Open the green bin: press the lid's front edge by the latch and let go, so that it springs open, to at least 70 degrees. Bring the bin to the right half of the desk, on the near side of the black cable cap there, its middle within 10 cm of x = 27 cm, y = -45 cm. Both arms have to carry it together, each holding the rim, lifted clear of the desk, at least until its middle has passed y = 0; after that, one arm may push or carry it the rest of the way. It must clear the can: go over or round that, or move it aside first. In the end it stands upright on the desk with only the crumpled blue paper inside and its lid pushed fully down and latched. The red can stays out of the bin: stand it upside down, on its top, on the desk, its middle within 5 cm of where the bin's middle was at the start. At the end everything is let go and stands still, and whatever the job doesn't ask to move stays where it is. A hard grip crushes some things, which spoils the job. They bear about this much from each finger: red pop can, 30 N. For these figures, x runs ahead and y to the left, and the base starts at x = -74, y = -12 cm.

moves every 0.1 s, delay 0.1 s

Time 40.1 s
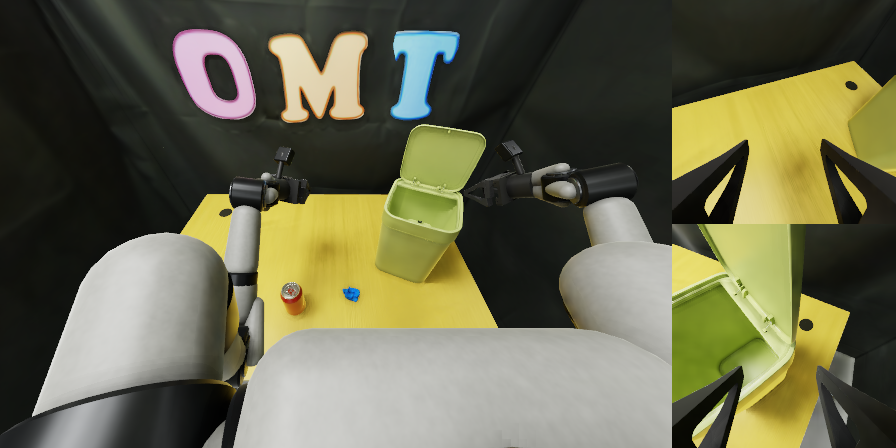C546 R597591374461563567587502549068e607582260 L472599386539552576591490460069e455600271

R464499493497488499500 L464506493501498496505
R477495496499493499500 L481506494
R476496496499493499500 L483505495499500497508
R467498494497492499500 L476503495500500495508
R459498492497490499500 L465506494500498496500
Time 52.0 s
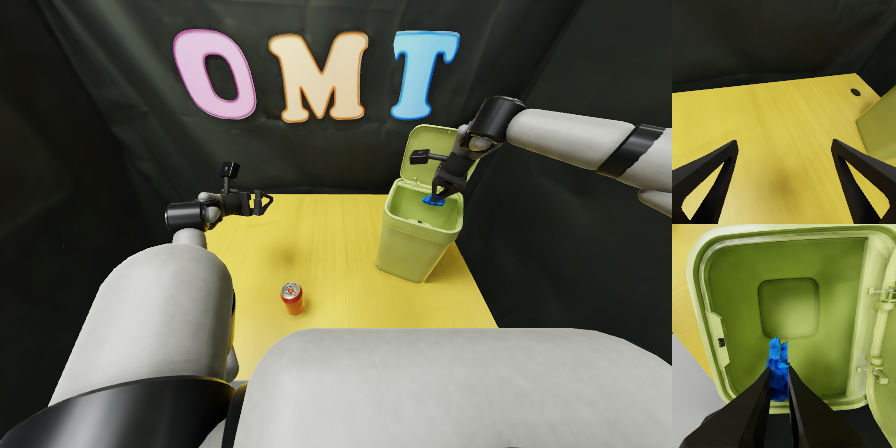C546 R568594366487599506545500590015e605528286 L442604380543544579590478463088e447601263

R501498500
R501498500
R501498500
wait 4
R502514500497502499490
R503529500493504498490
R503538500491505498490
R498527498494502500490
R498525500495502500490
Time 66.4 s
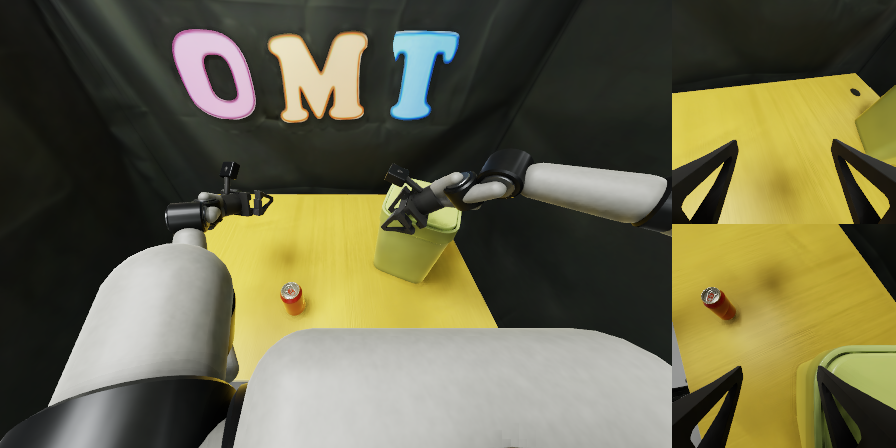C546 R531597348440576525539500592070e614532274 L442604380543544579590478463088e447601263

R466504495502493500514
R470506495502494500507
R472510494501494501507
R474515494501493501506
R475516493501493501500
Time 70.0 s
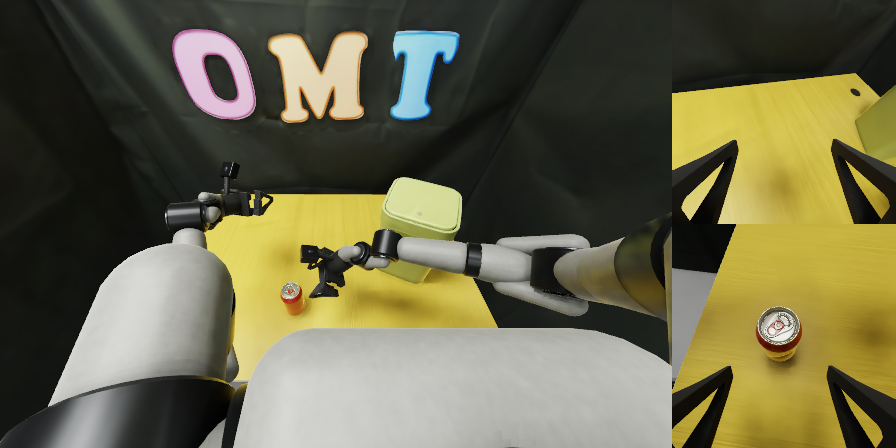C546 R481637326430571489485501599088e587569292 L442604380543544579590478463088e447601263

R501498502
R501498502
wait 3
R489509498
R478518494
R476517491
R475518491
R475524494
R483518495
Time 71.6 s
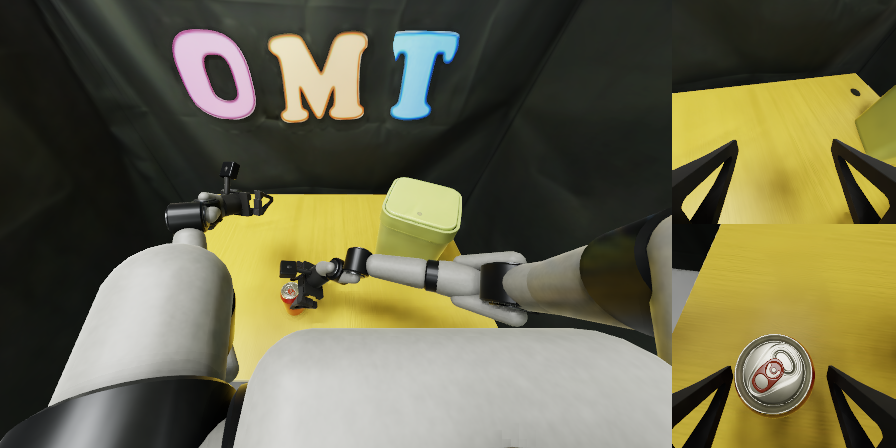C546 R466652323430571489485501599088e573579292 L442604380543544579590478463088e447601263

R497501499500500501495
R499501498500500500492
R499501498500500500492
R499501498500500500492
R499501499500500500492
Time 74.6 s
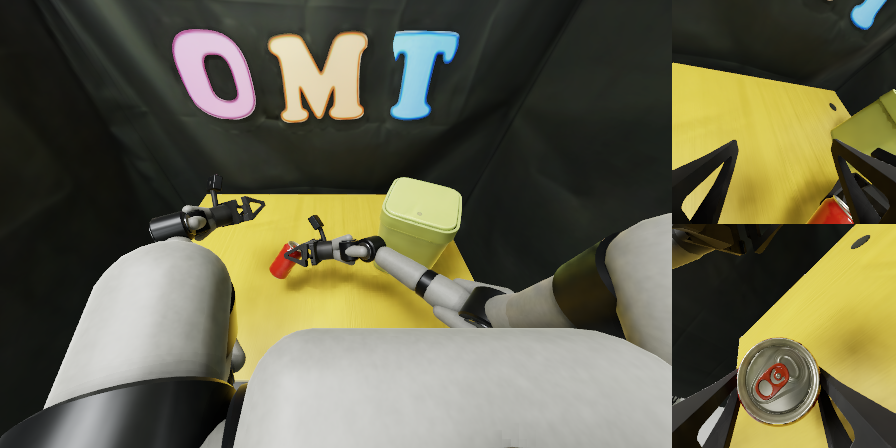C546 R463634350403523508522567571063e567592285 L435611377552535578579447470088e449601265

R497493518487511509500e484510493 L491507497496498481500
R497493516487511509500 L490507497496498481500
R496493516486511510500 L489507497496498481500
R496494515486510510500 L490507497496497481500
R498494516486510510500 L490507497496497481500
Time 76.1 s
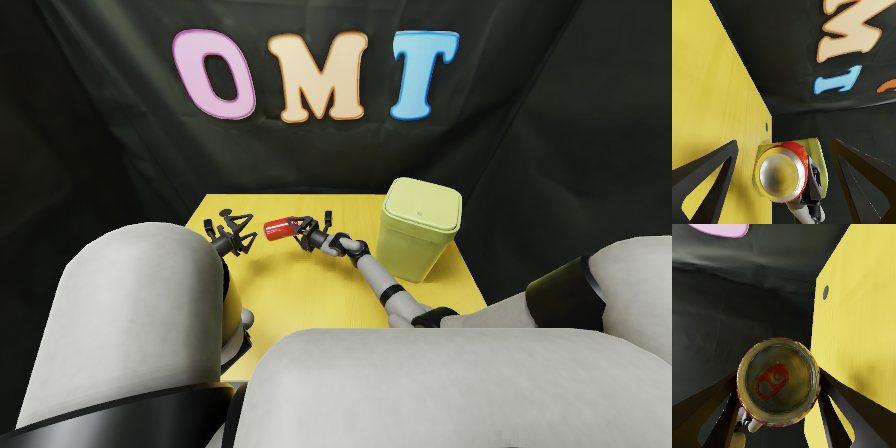C546 R461627373414500550506599510063e546599279 L433626372558504581512401496088e453596277

R501496508495505504500 L506501499498498493500
R500496507495504504500 L506504498497499494500
R501496507496504504500 L505505498497499494500
R501496506497503503500 L504503499498499495500
R501498504498502502500 L503500500499499497500
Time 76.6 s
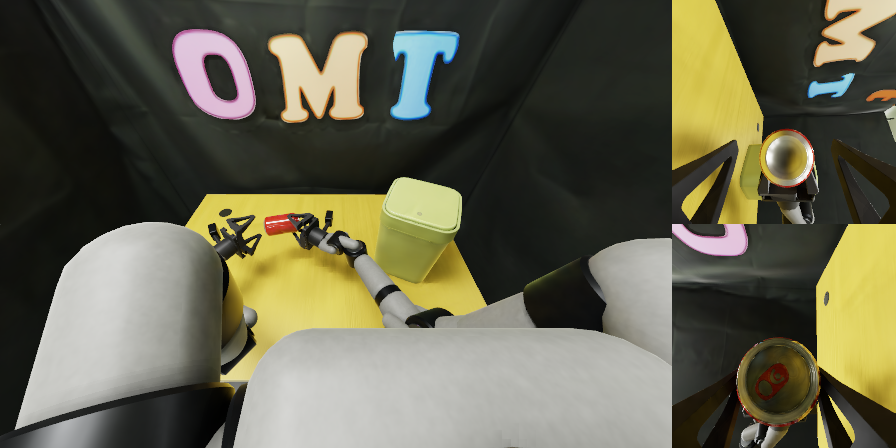C546 R461626376417499556501600502064e543599279 L435627372557501582502400499088e454596277

R501499502 L502498501
R501499502
R502498502
R502498502
R501498501
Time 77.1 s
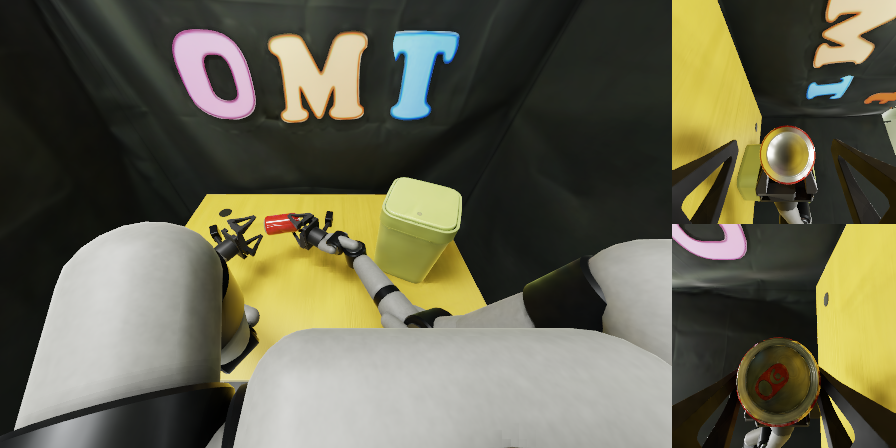C546 R461627376417499556500600501064e542599279 L436627372556500583500400500088e456596278

R500498501
R500498500
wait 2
L512499502
L522498504
L526498504
L520503501
L514504499
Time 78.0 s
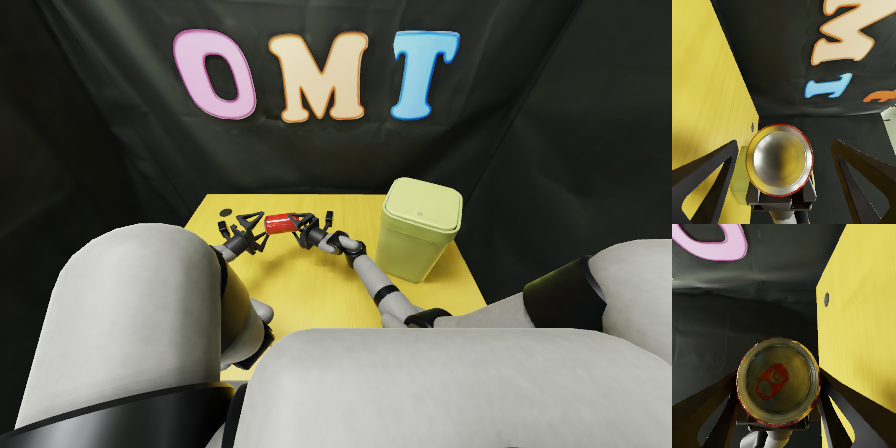C546 R461626376418499557499600501064e542599279 L443625374557499582500400499088e462597279

L512502500
L510501500
L508502499e504503495
L506503499e501504494
L507503499
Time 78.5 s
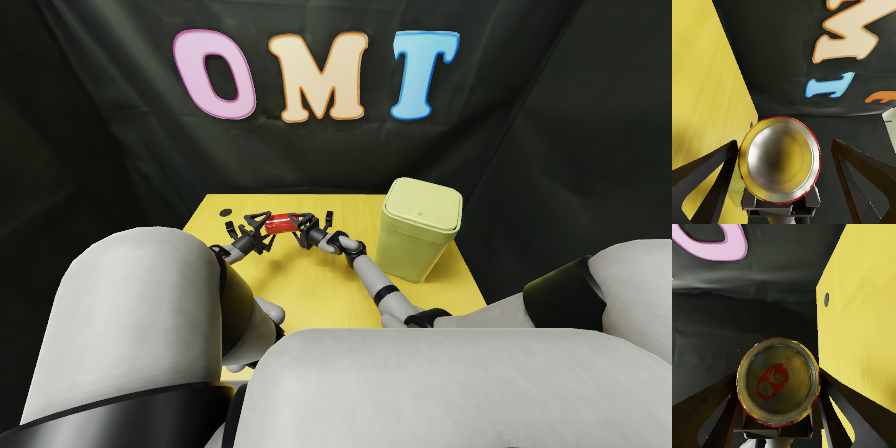C546 R461626376418499557499600501064e542599279 L448625374556499583499400500088e467599278

L507501501
L508499501
L506500500500501501495
L504502500500501501495
L502502500500500501492
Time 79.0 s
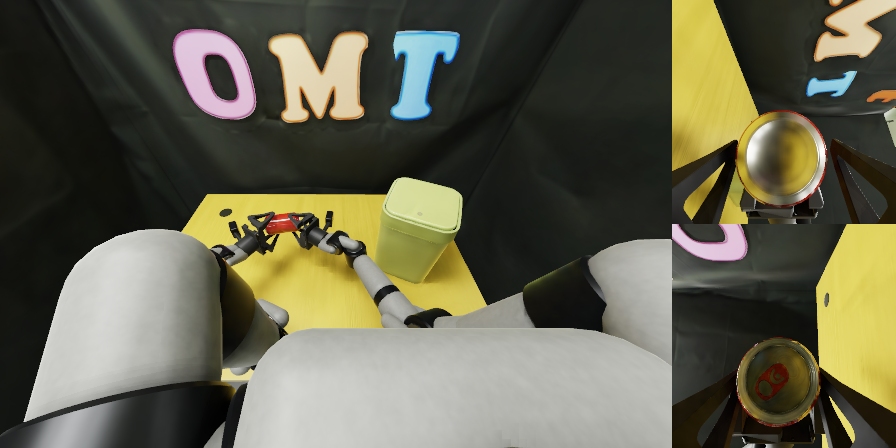C546 R461626376418499557499600501064e542599279 L450626375557500583499400500085e468599278

L501501499500500500492
L500501499500500500492
L501502499500500500492
L501501499500500500492
L501500500500500500492
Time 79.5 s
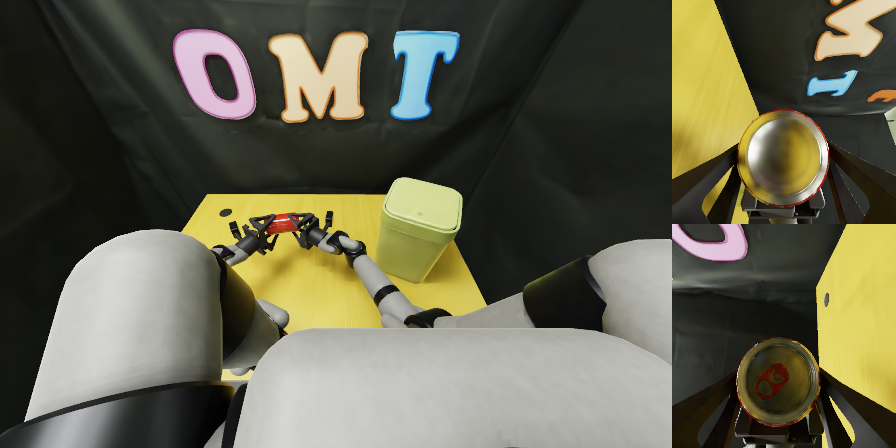C546 R461626376418499557499600501064e542599279 L451626374556500583500400500068e468600277

L500499501500500500492
L500498501500500500492
L500498500500500500492
L500499500500500500492
L500499500500500500495
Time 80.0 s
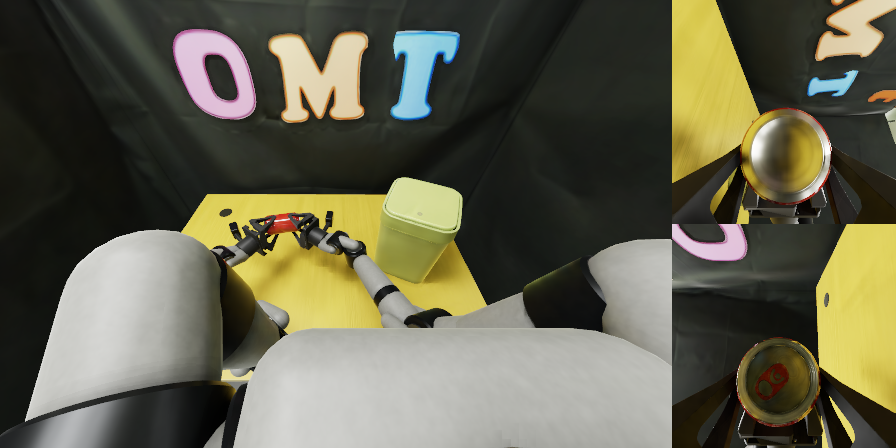C546 R461626376418499557499600501064e542599279 L451627374556500583500400500063e468600277

L500499500500500500506
hold
hold
hold
hold
R500500500500500500527
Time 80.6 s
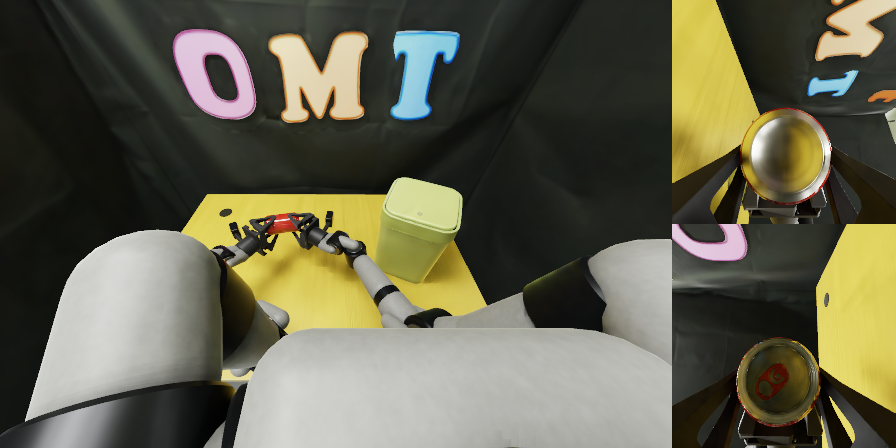C546 R461626376418499557499600501064e542599279 L451627374556500583500400500063e468600277

R500500500500500500527
R500500500500500500517
hold
hold
hold
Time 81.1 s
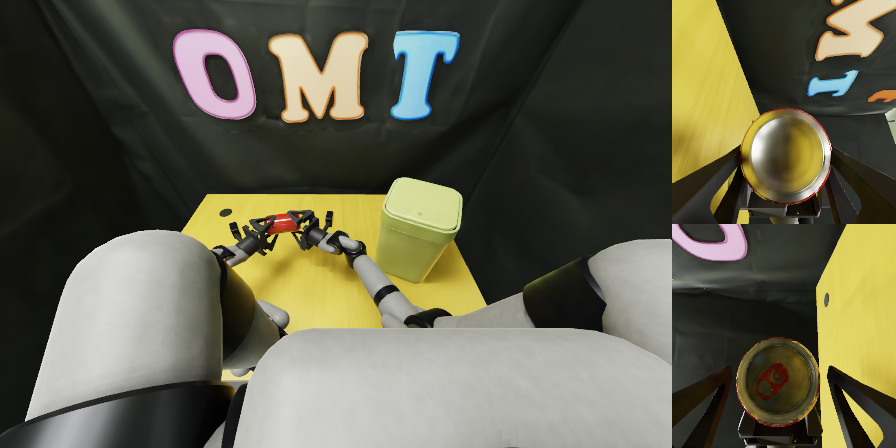C546 R461626376418499557499600501089e543599278 L451626374556500583500400500063e468600277

hold
R506499500 L485499498500501503500
R511499499 L471499495499501506500
R514498499 L460499493499500508500
R511504498 L474498496500500505500
R514504497 L478502496499500509500
R517502496 L478504496499501514500
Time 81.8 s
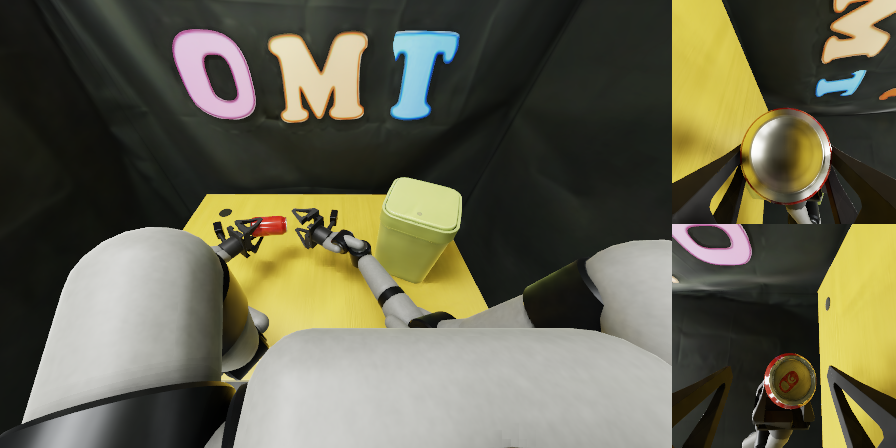C546 R465625377418498557499600502089e545600277 L439627372557507582509400502063e459599275

R520503498 L478508494498501519500
R517505497 L481509492497500520500
R510504496 L488512492496500520500e490506481
R507502497 L488513493496501520500e489505481
R504502498 L485513492497501520500
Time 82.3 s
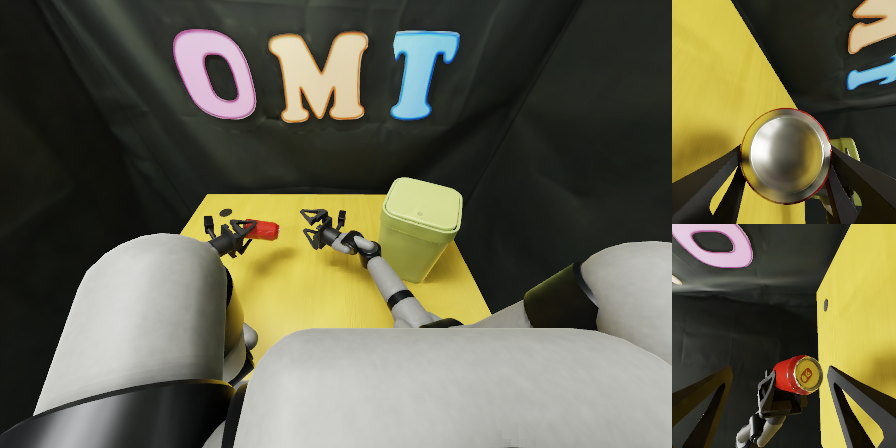C546 R472625376418498557499600502089e548602275 L431630370552528581540408506063e454600270

R503502498 L485511493497501520500
R502502498 L487511493497501520500
R502502498 L485512492496501520500
R501502499 L486512492496501520500
R501502499 L486511493497501520500
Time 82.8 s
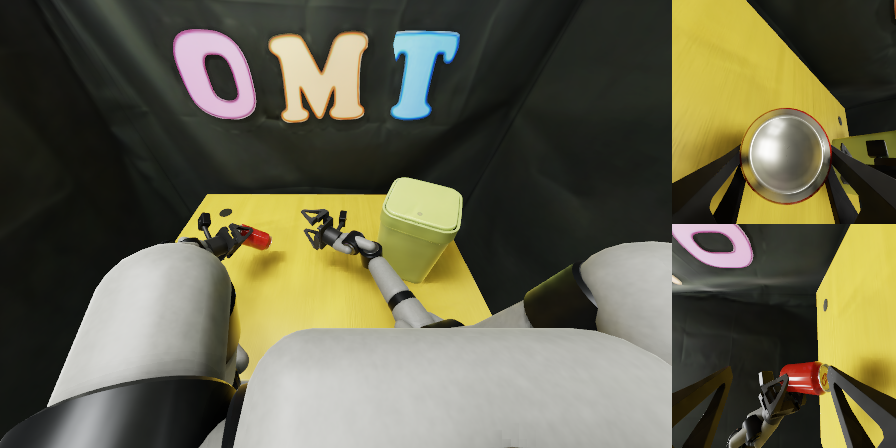C546 R472625376418498557499600502089e548602275 L425635367540548578569428509063e451602263

L486511493497501520500
L486512492496500520500
L486511493496500521500
L487510493497501520500
L486510493497501520500
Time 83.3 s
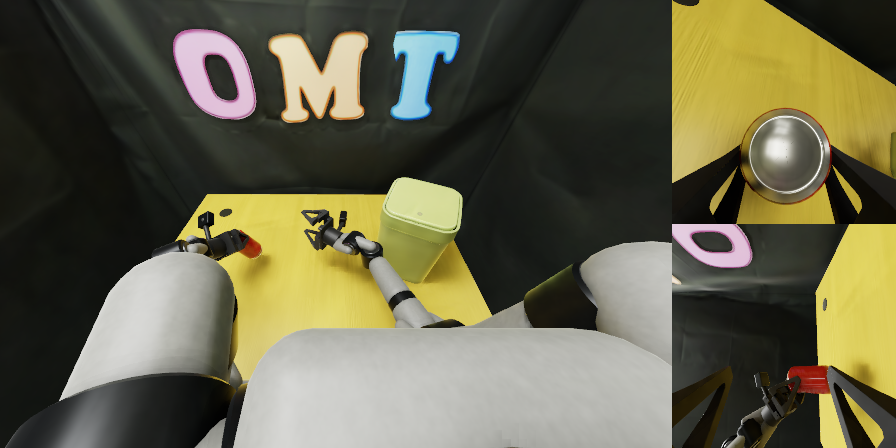C546 R472625376418498557499600501089e548602275 L418640365521562575590457511063e449604257

L485511492496501520500
L487511493496501520500
L486510493497501520500
L489512494498501516500
L491514494498501512500
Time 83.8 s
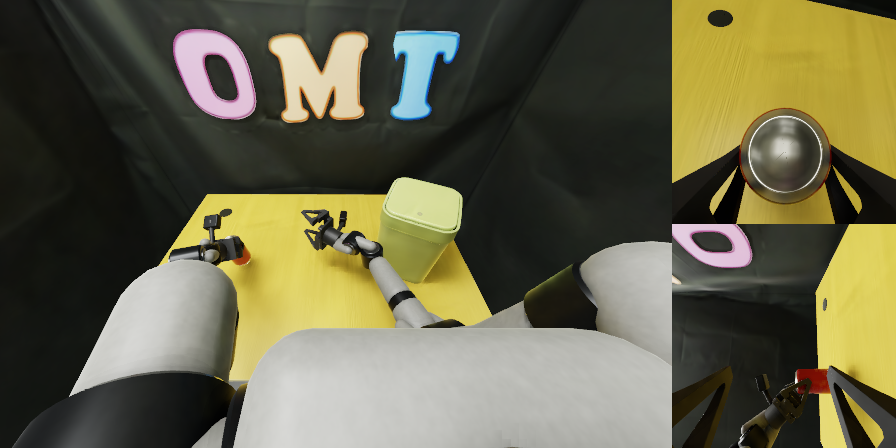C546 R472625376418498557499600501089e548602275 L412644362499569572599490512063e447604252

L495517496498501507500
L496520497498500504500
L497518497
L499513498
L499507499
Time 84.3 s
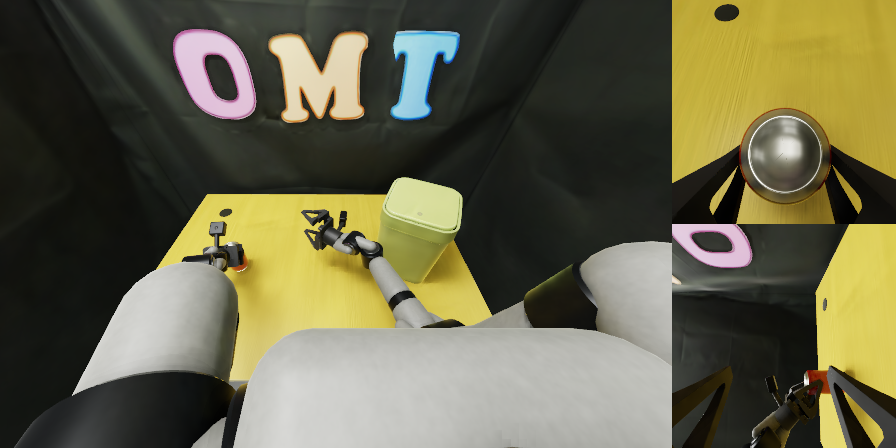C546 R472625376418498557499600501089e548602275 L410651362492570571599500511063e447604250

L499504499
L499501499500500500528
L500501499500501500528
L500501499500501500517
L499502499
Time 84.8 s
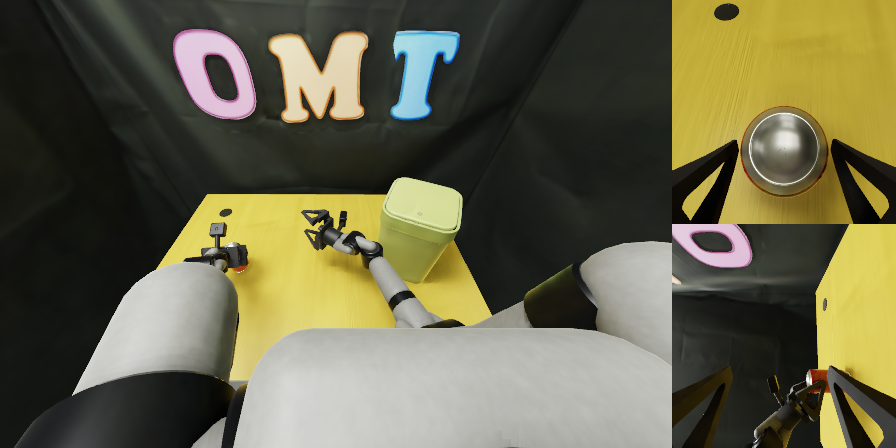C546 R472625376418498557499600501089e548602275 L410652362492570571599500511089e447604250

L500502498
hold
hold
L501489490
L502478479
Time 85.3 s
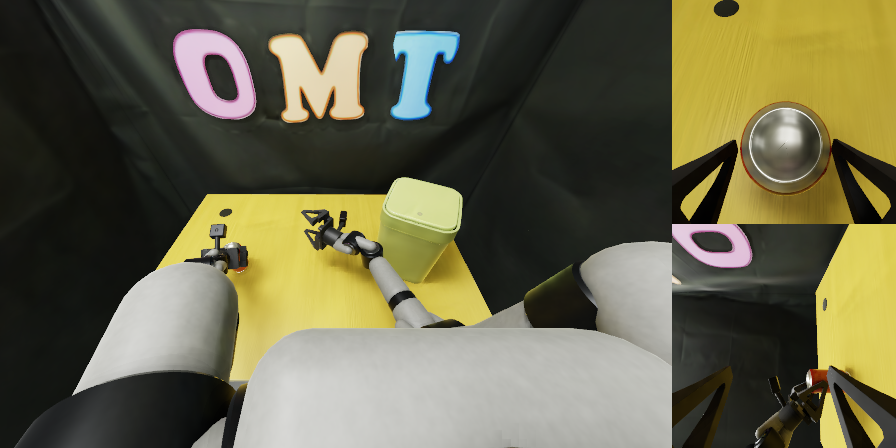C546 R473625376418498557499600501089e548602275 L410652361492570571599500511089e447604249

L500475475
L500486482
L502489486
L500487486
L499485487
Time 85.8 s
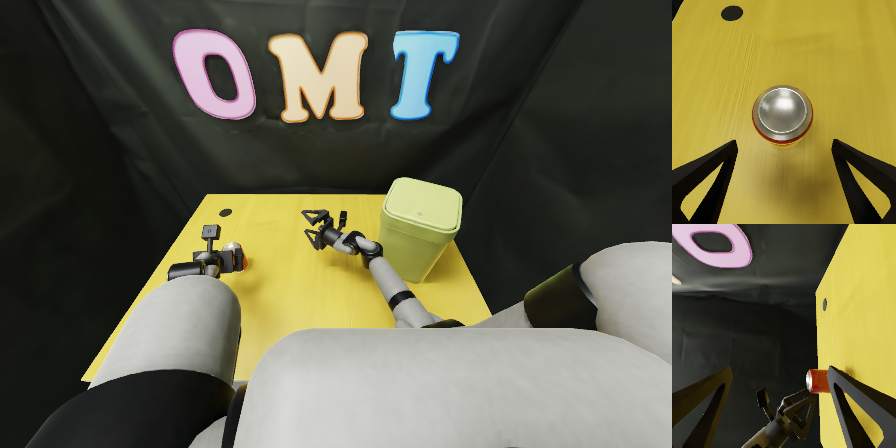C546 R472625376418498557499600501089e548602275 L411644352492570571599500511089e448605241

L501489489
L501492491
L500492493
L499494495
L500495496
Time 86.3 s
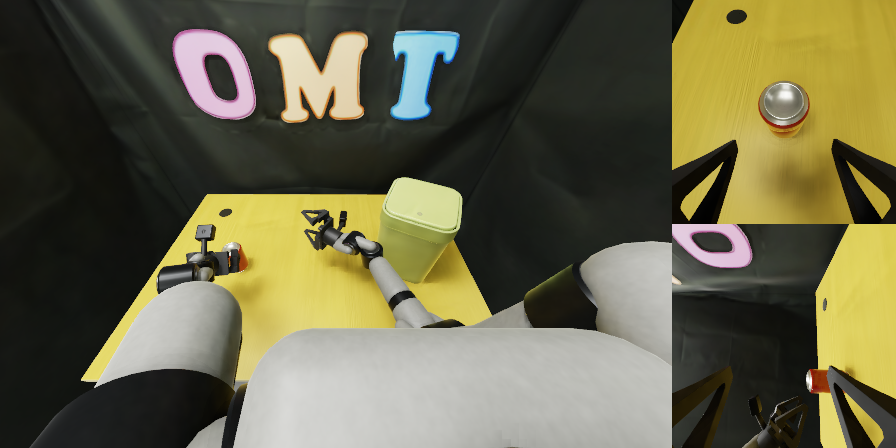C546 R472625376418498557499600501089e548602275 L411640348492570571599500511089e448605237

L500494495
L500492494
L499493494
L500496496e495497496
L499498498e494497498
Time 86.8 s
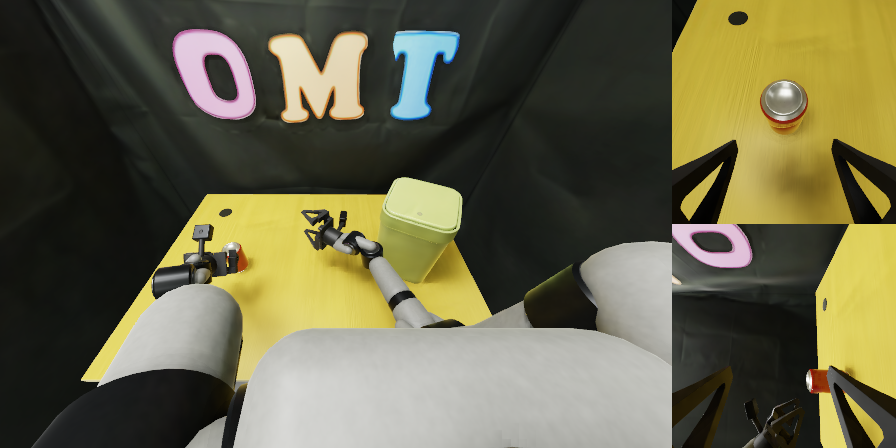C546 R472625376418498557499600501089e548602275 L412638346493570571599500511089e448605235

L497497499
L498497499
L498497500
L498498499
L498498499
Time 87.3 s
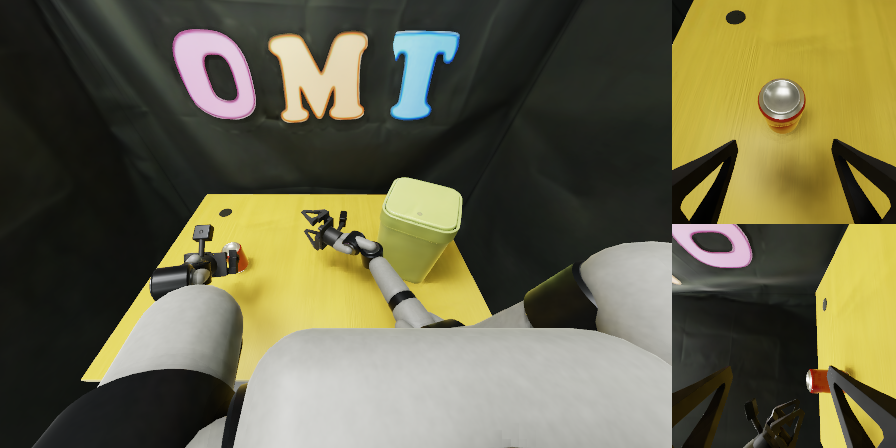C546 R472625376418498557499600501089e548602275 L412638346493570571599499510089e447605235

L499498500
hold
hold
hold
hold
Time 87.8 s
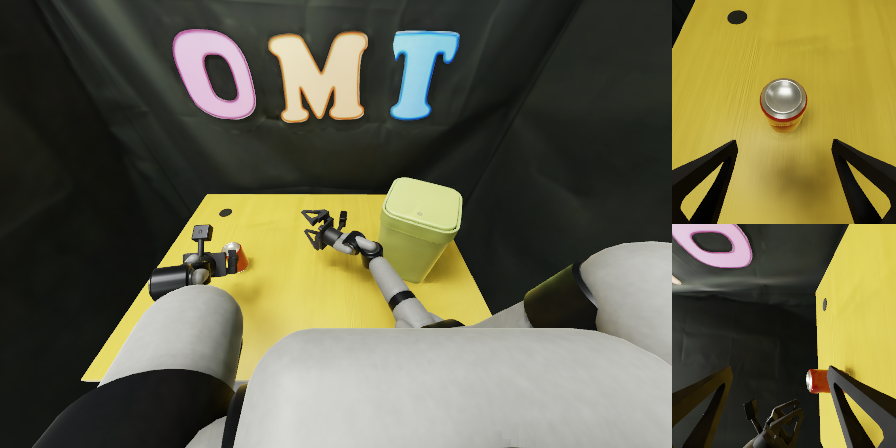C546 R472625376418498557499600501089e548602275 L412637345493570571599500511089e447605235

hold
hold
hold
hold
hold
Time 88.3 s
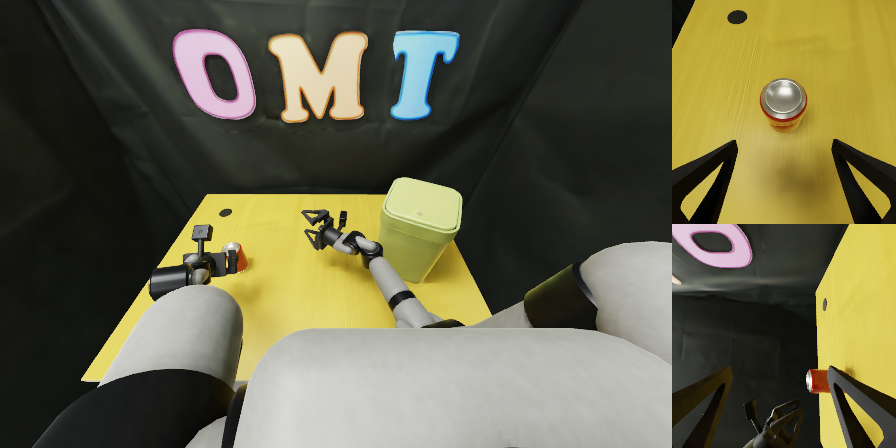C546 R472625376418498557499600501089e548602275 L412637345493570571599500511089e447605235

hold
hold
hold
hold
hold
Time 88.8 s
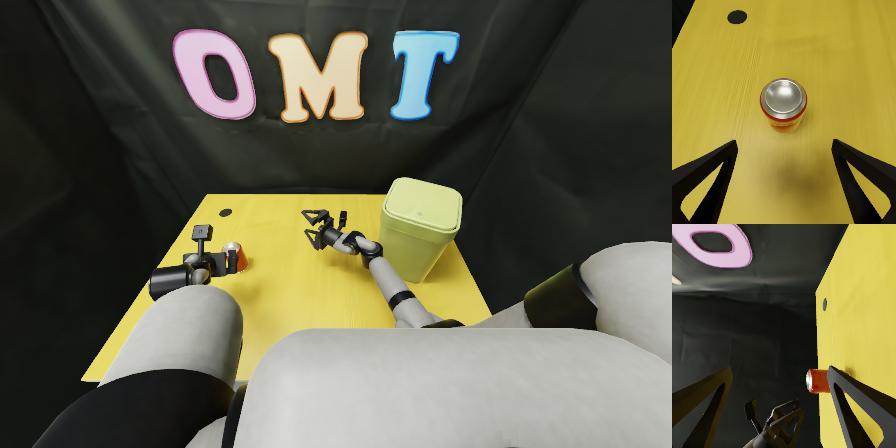C546 R472625376418498557499600501089e548602275 L412637345493570571599500511089e447605235

done
